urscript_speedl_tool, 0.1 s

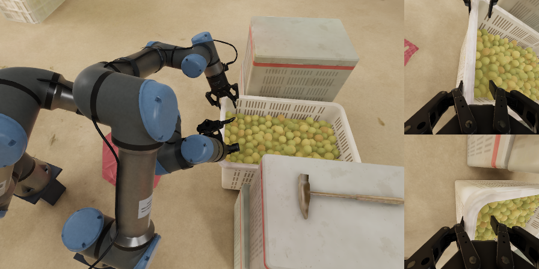R 114 788 694, 38 88 -30, 92 -39 0, 57. L 91 782 472, 35 81 47, 92 -39 0, 57. Camera 1073, 0 82 57, 100 0 0

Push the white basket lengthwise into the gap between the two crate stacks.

speedl(in_tool([-0.001, 0.011, 0.003, 0.00, 0.00, 0.00]), a=5) # right
rq_move(91) # right
speedl(in_tool([-0.003, 0.015, 0.001, 0.00, 0.00, 0.00]), a=5) # left
rq_move(91) # left
